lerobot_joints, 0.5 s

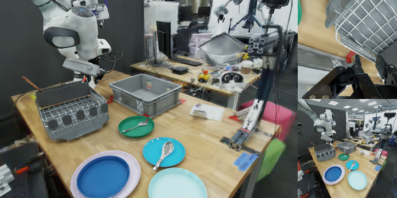R joints 19 7 9 -136 52 154 -60, 485 302 256, 12 48 -87, -69 67 28, 32. Camera 238 -531 540, 50 75 -43, 81 -58 -5
{"j1.pos": 19.4, "j2.pos": 6.5, "j3.pos": 9.0, "j4.pos": -135.6, "j5.pos": 52.3, "j6.pos": 153.7, "j7.pos": -60.5, "grip.pos": 36}

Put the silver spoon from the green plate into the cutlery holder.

{"j1.pos": 20.8, "j2.pos": 13.6, "j3.pos": 2.0, "j4.pos": -130.5, "j5.pos": 31.2, "j6.pos": 154.3, "j7.pos": -32.9, "grip.pos": 37}
